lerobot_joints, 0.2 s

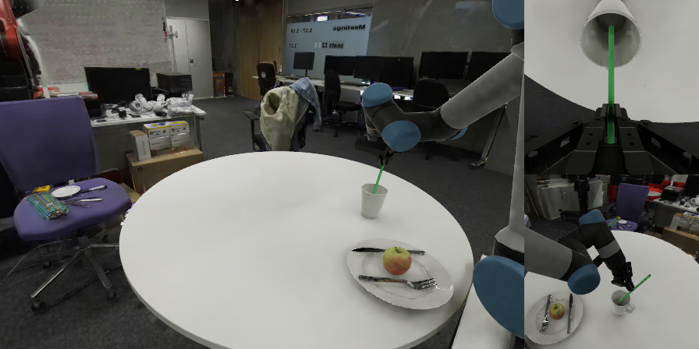R joints -216 -74 117 -156 -117 -133, 483 -321 209, 1 -57 -82, 100 2 0, 7. Camera 174 611 562, 62 -66 -42, -73 -69 0
{"j1.pos": -215.8, "j2.pos": -73.6, "j3.pos": 117.3, "j4.pos": -156.1, "j5.pos": -116.9, "j6.pos": -132.6, "grip.pos": 8}

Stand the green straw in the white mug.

{"j1.pos": -215.2, "j2.pos": -68.5, "j3.pos": 119.8, "j4.pos": -163.1, "j5.pos": -117.2, "j6.pos": -131.7, "grip.pos": 0}
